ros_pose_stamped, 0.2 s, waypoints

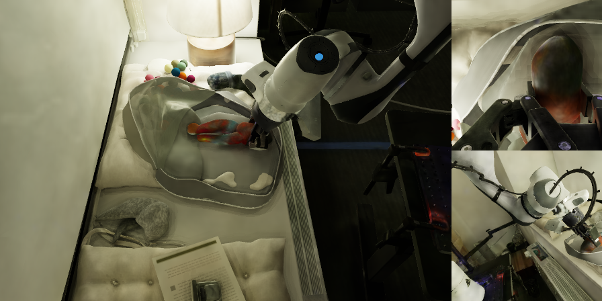R 596 -56 95, 29 -26 -92, -6 96 -29, 47. Camera 582 513 744, 8 -62 -78, -99 -13 0
pose: {position: {x: 0.5959, y: -0.0562, z: 0.0955}, orientation: {x: -0.050, y: 0.978, z: -0.141, w: 0.143}}
gripper: {position: 0.0470}

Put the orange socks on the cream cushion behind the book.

pose: {position: {x: 0.6010, y: -0.0470, z: 0.1603}, orientation: {x: -0.055, y: 0.978, z: -0.143, w: 0.139}}
gripper: {position: 0.0071}
